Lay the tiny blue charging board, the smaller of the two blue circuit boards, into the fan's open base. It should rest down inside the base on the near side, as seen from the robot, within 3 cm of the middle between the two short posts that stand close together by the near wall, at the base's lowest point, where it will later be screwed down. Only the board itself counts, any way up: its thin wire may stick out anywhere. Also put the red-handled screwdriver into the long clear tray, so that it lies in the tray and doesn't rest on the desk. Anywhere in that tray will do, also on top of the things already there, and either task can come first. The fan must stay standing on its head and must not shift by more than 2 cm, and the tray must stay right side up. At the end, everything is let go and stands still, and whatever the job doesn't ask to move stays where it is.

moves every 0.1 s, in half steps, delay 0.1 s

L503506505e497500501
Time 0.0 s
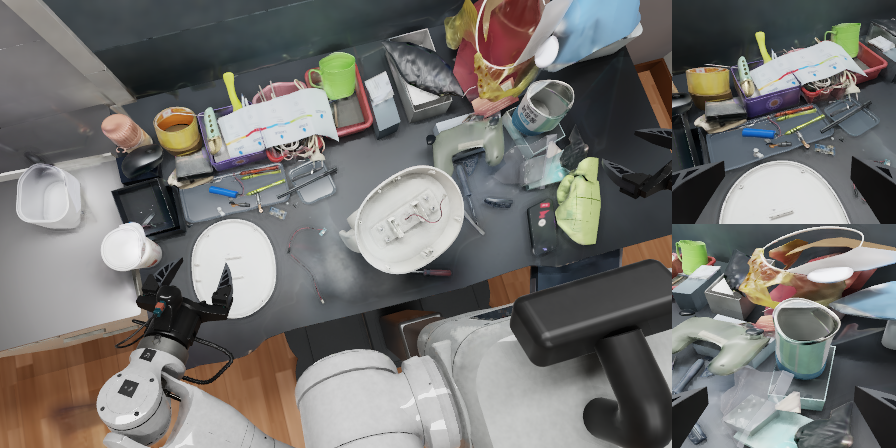C580 R637701319448558563578502562089e668632206 L443701266512558581599498486090e501682176

L513520517496504499500e495502503
L529542534492510499500e487502506
L542558551487516500500e480504508
L561572559485522500500e475504511
L575582562485526501500e473504512
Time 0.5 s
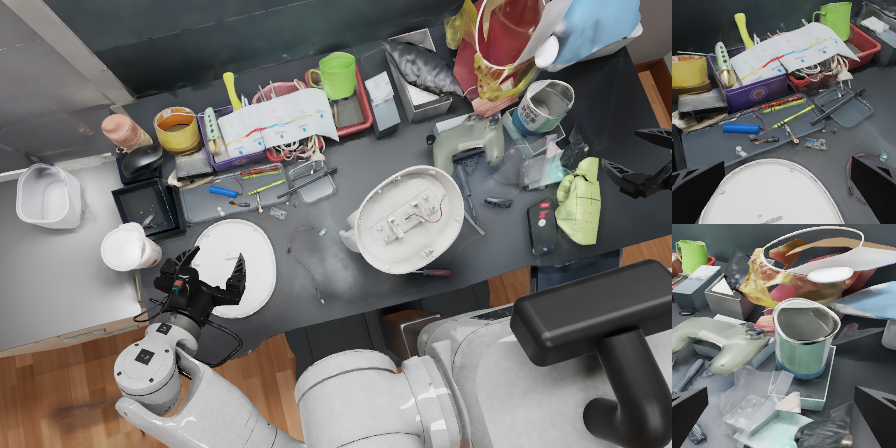C580 R637701319448558563578502562089e668632206 L449711274518563575598497479090e499683177

L588590560482528505500e473502512
L599592553480530508500e472502514
L604590542482532509500e472502514
L607586528482532509500e473502512
L602580516484532512500e475500513
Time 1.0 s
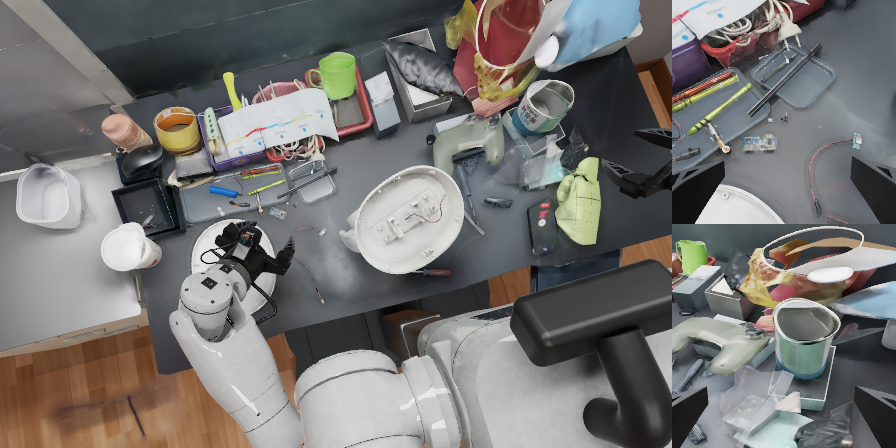C580 R637701319448558563578502562089e668632206 L472734286530576558590498456090e493683180

L592570507488530511500e478500510
L576556499491526510500e482500509
L556542495493520508500e487500506
L534524498496512505500e491500503
L513510498e495500503
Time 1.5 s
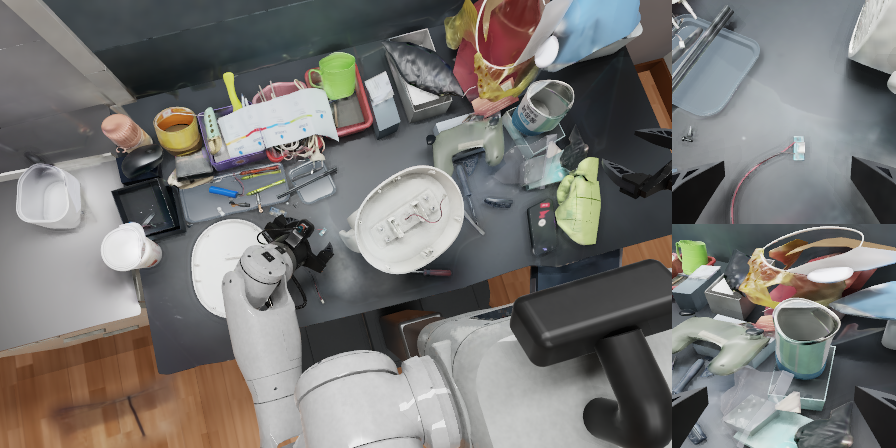C580 R637701319448558563578502562089e668632206 L491749287534583543578500438090e489683182

hold
hold
hold
hold
L501502503500500500468
L503504503500500500468
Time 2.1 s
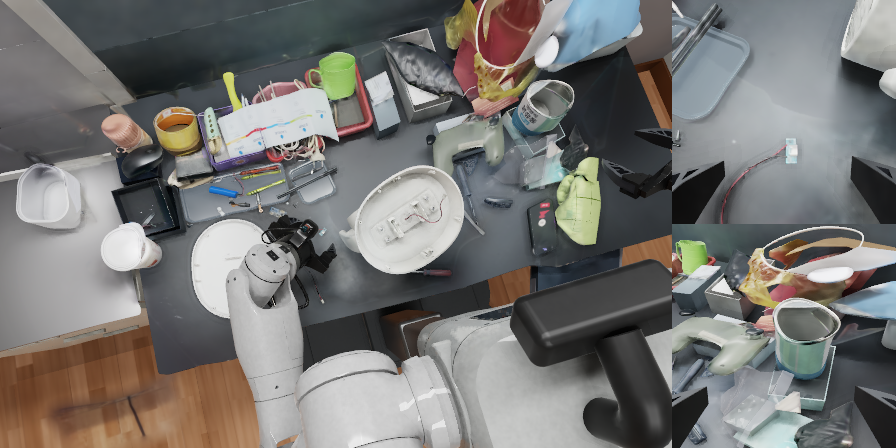C580 R637701319448558563578502562089e668632206 L492749287534584542578500437084e488683182

L504504506500500500480
L506504506
L506504506
L507504504
L505504504500500500470
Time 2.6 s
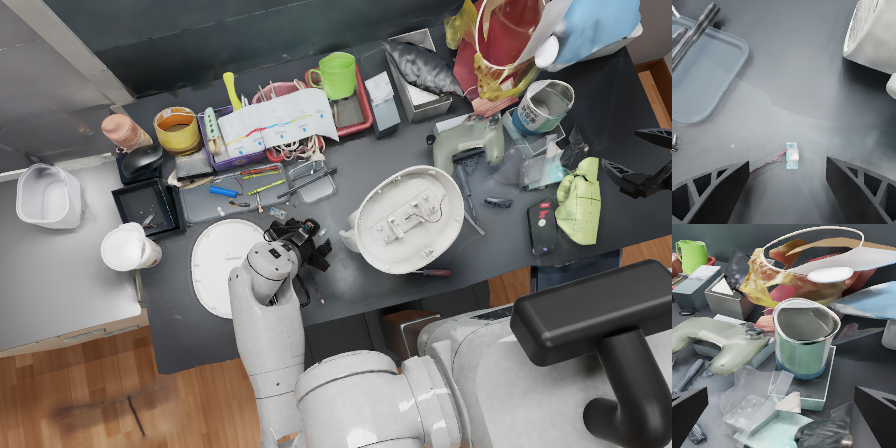C580 R637701319448558563578502562089e668632206 L493751288534584542577500437058e488684183

L507504504500500500470
L506506506500500500482
L507506504
L507504504
L507504504
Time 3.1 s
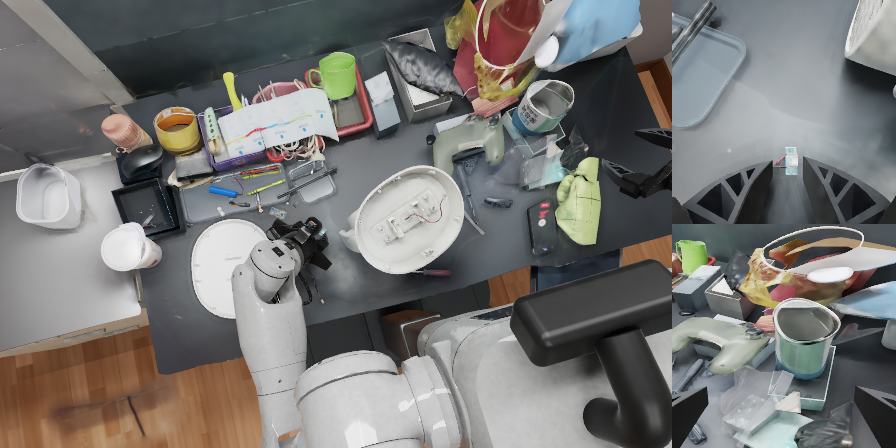C580 R637701319448558563578502562089e668632206 L494752288534584542577501437029e489685184

L504504506501500498495
L505506504501500498495
L505506504
L505504504
L505504504
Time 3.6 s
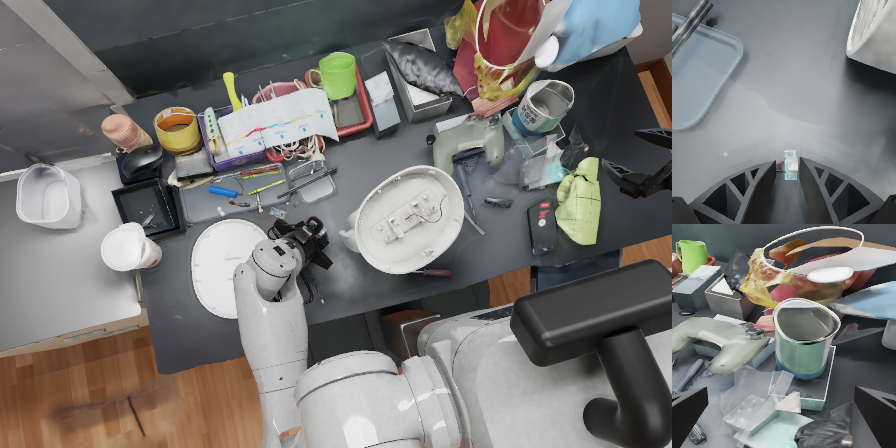C580 R637701319448558563578502562089e668632206 L494753289534584542577500436025e489685185

L505506504
L504506501
L504506501
L504506501
L504506501
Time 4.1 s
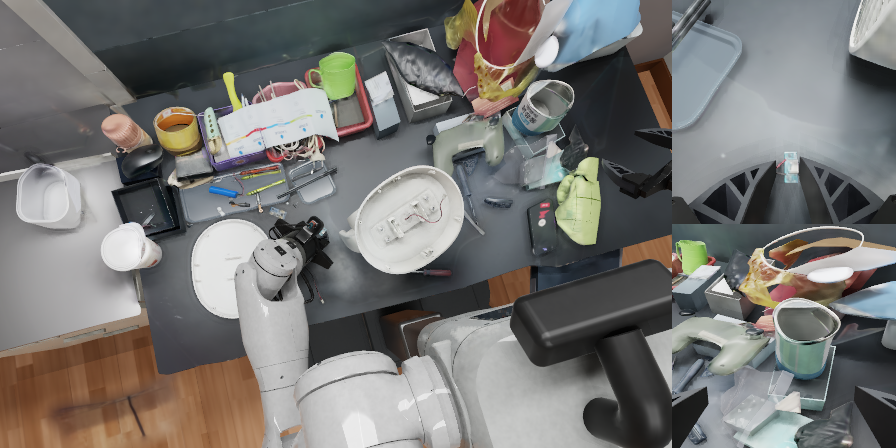C580 R637701319448558563578502562089e668632206 L495755289534584542577500437025e489685185

L501506503
L501506503
L504506501
L504506501
L504508499
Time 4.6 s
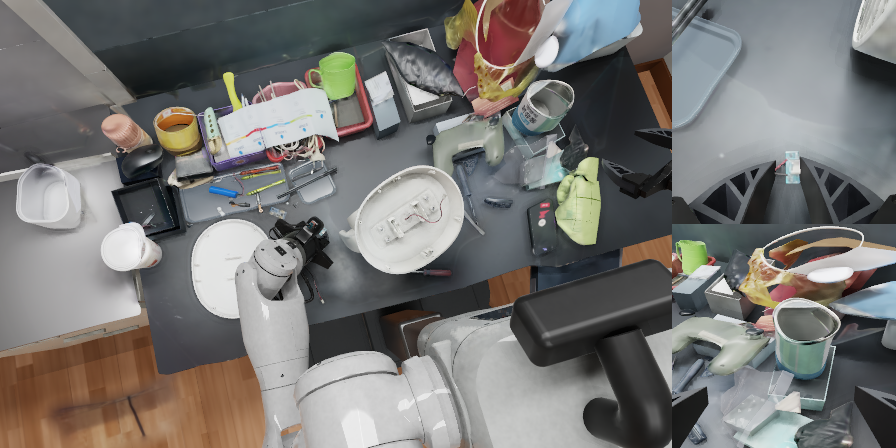C580 R637701319448558563578502562089e668632206 L495756289534584542577501436025e490686186

L500500500
L500500500
hold
hold
L500500500500500500475
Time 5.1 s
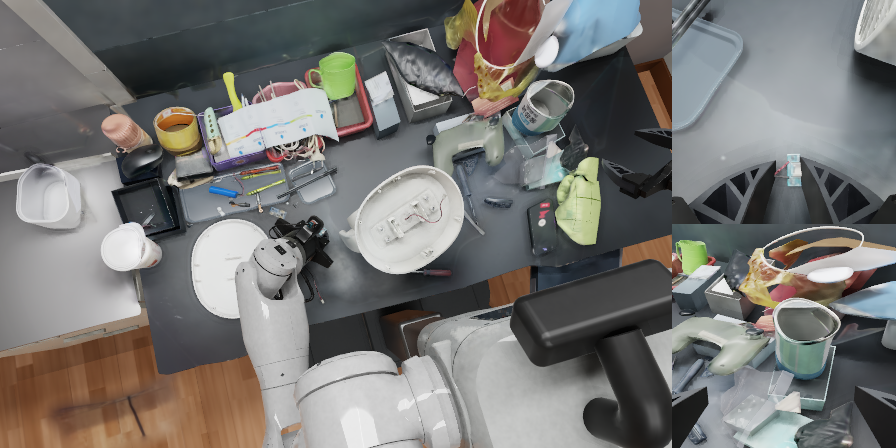C580 R637701319448558563578502562089e668632206 L495756290534584543577500437025e490686186

L500500500500500500475
L500500500502500501488
L500500500502500501494
L501500498500500500494
L501500498500500500494
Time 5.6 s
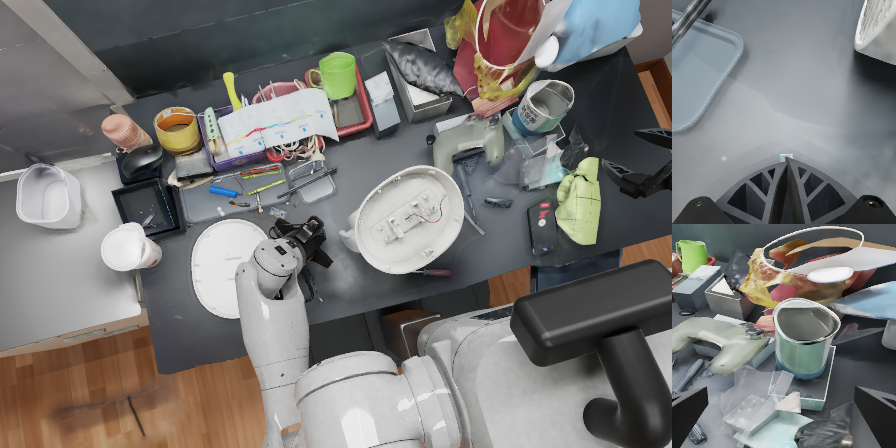C580 R637701319448558563578502562089e668632206 L495756290534584543577501436007e489686185

hold
L499488496
L496476492
L489456490
L485446487
L483438486
L485436482
